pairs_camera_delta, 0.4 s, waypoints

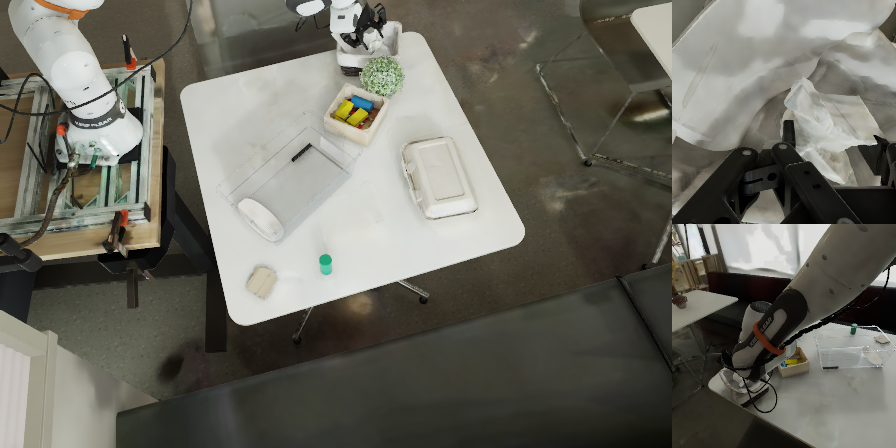R 106 -528 1521, 39 25 89, 80 -57 -19, 50. Camera 1200, -2 -45 -89

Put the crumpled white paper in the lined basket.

position x=+0 y=+0 z=-1 rotation rx=-0.3 ry=-0.3 rz=+0.2 grip=+12
